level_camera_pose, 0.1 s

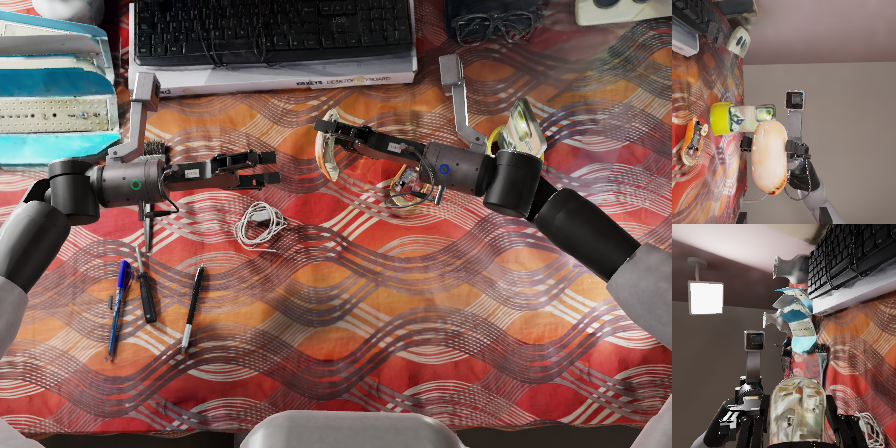R -7 928 366, -92 22 33, 25 97 5, 51. L -90 911 310, 99 1 12, 1 -100 -2, 70. Camera 1100, 0 97 25, 100 0 0
R498732342408522533525597505051 L477728327599501512501400498070

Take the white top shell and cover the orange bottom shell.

R496729338407505537506600501011 L477728327599500512500400499070
